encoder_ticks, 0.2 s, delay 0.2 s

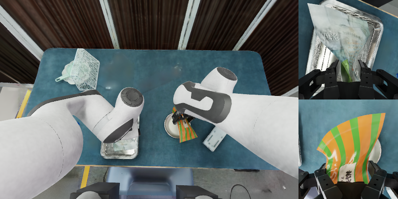R joints 2 7 5 -146 25 138 -74, 385 -155 87, -24 26 -93, 23 -92 -32, 71. L joints -9 2 -15 -154 19 142 79, 339 129 82, -11 25 -96, -26 93 27, 36. Camera 198 -11 831, 36 2 -93, 3 -100 0
2069,2125,2107,384,2332,3613,1201,71,1948,2070,1881,301,2265,3665,2947,36

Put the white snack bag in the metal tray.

2074,2189,2126,390,2383,3682,1181,71,1960,2101,1903,272,2399,3746,2942,37
